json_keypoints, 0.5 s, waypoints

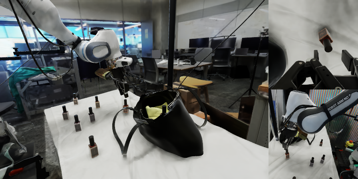R 657 174 116, 21 0 -98, 0 100 0, 47. Camera 322 -469 389, 50 80 -32, 84 -55 -5
{"arm": {"points": [632.5, 174.3, 233.0, 657.3, 140.9, 115.5, 657.4, 207.9, 115.6]}}

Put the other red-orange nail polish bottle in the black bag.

{"arm": {"points": [639.8, 177.3, 183.0, 664.7, 144.2, 65.6, 664.9, 210.6, 65.7]}}
